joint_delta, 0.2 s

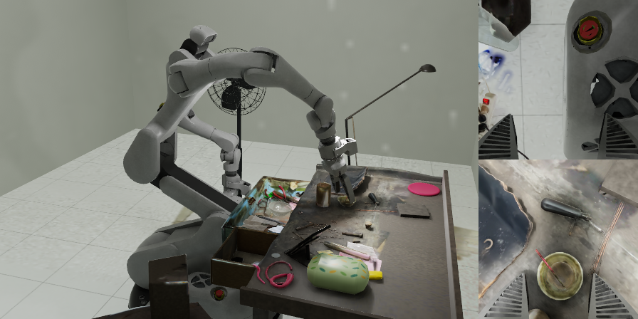R joints 61 -22 -133 -92 131 -33 -16, 570 -14 43, 27 23 -93, 63 -77 0, 87. L joints 104 6 -7 -122 -2 69 -6, 20 290 -297, 0 0 -100, 0 -100 0, 119. Base. Camera 694 -1720 791, -28 90 -34, 95 30 0

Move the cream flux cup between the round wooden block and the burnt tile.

R476516499526491508507501 L500500500500500500500499
